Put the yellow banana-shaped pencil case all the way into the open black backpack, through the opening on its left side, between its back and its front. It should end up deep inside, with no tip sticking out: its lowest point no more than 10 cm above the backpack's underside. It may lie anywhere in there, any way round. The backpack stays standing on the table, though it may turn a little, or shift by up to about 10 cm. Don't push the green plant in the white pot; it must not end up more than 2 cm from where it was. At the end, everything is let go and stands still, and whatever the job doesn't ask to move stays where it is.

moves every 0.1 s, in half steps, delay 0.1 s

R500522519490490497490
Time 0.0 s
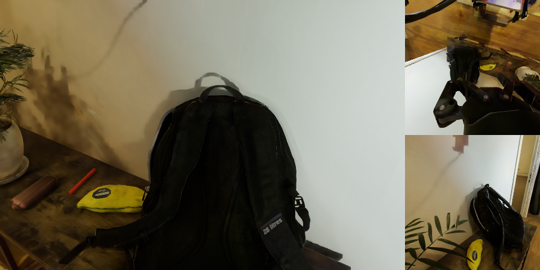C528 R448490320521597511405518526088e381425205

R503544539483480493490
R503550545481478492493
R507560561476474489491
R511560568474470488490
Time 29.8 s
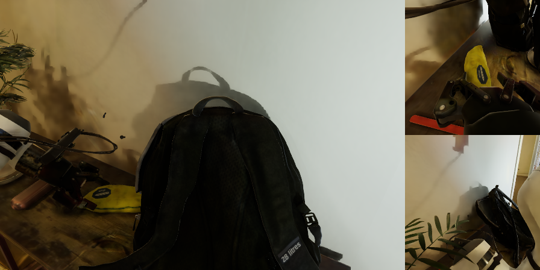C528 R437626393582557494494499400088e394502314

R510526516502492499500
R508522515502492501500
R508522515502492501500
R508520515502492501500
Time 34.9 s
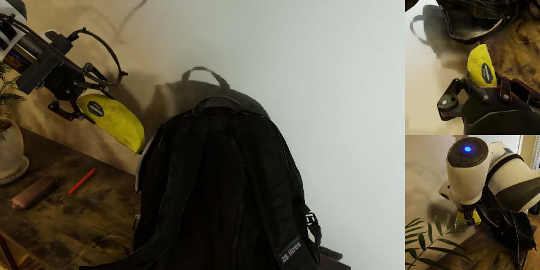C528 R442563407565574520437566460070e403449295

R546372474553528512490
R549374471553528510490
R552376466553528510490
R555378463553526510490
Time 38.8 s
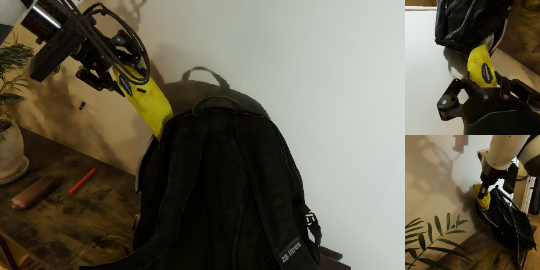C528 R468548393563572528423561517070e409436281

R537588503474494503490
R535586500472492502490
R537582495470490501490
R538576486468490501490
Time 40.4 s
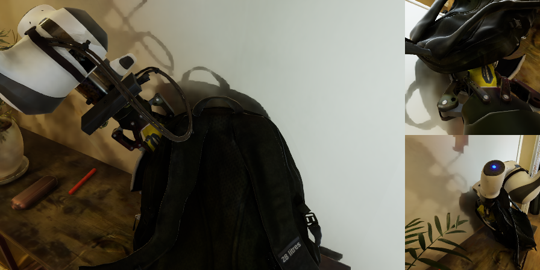C528 R482579386564577507424564485070e417453296

R510518480489498503490
R512520481487498502490
R512518481489498503490
R509512484491500503490
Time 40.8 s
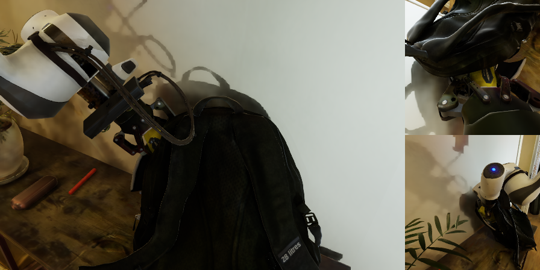C528 R484581385564577506425564482070e417454296

R506508487493500504490
R505504489493500504490
R503504490493500504490
R503504490493500504490
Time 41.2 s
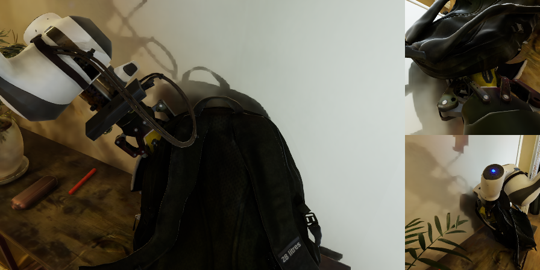C528 R484581385564577505425563481070e418455296

R501504490493500504490
R500504492495500503490
R500504494
R499502496
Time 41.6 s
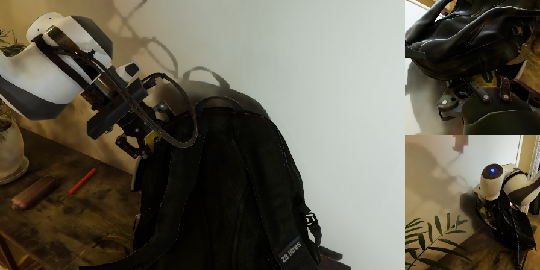C528 R485582384563578503424562480070e418455296

hold
hold
hold
R498500499500500500515
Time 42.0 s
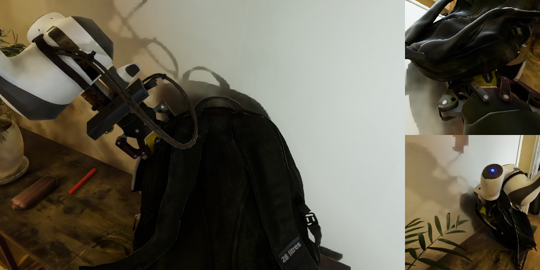C528 R485582383563578503424562479070e419455296

R498500499500500500515
R500500500500500500515
R498500499500500500509
hold
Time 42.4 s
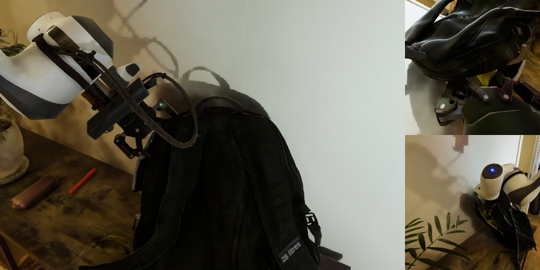C528 R485581384563578503424562480085e418455296

R497504495
R497504495
R497504495
R497504495
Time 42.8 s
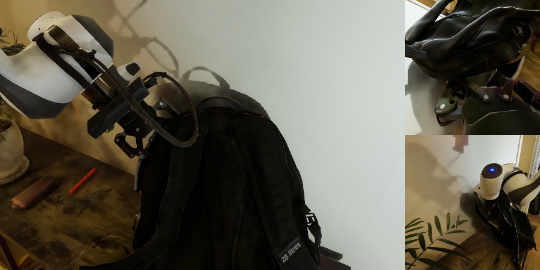C528 R485581384563578503424562480085e418455296

R497504495
R497504495
R483486495
R468466496
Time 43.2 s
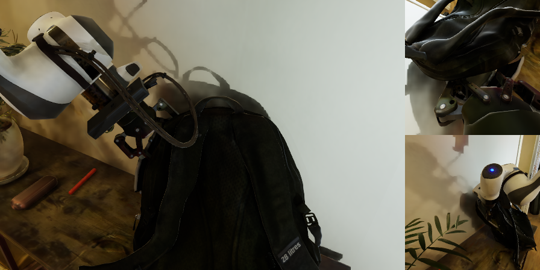C528 R485582384563578503424562479085e418454296

R451444495
R438424491
R422408487
R414400482
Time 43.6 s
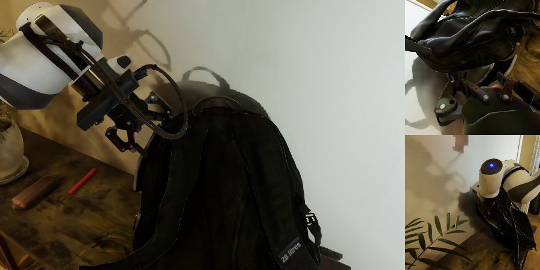C528 R478575385562578503424562480085e415450293

R403392476
R396388472
R392386469
R392386469
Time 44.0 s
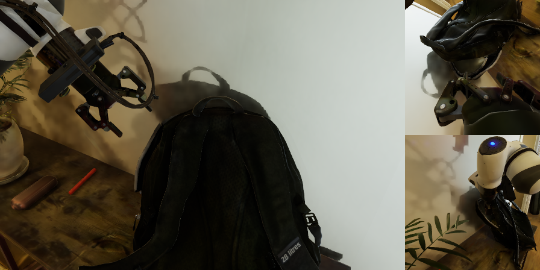C528 R463561384563578503424562479085e409441287

R425418473
R459448477
R487476479
R503492484
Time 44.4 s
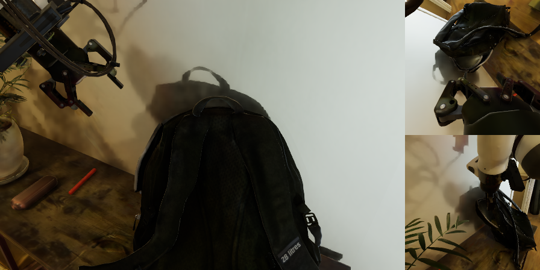C528 R453551382563578503424562479085e405435281

R505496489
R506492494
R503490497
R500492500
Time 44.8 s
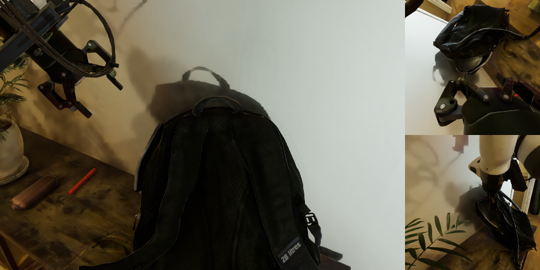C528 R453551381563578502424562479085e405435280

R499496502
hold
hold
R499502504
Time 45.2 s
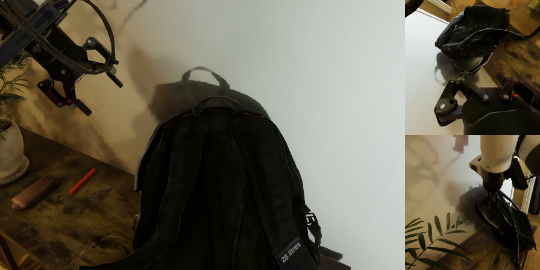C528 R453550381563578503424562480085e404434279

R499502504
R499502504
R499502504
R499502504
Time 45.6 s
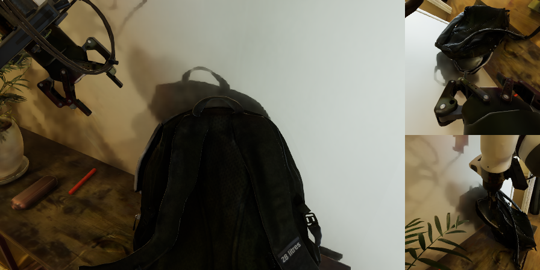C528 R453550381563578503424562480085e404434279

R499502504
R499502504
R499502504
hold
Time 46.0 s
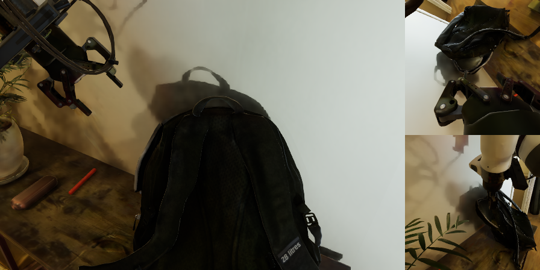C528 R453550381563578503424562480085e404434279

hold
hold
hold
hold
